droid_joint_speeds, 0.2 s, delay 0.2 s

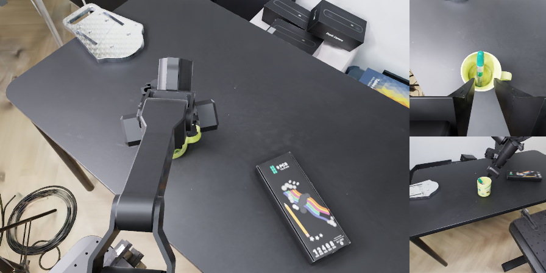R joints 33 122 98 -36 -10 -15, 424 313 145, 32 42 -85, 78 -63 -1, 28. Camera 149 5 774, 41 31 -86, 61 -79 0

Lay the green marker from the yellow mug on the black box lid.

[0.06, 0.35, 0.28, 0.02, 0.02, 0.05, 0.66]
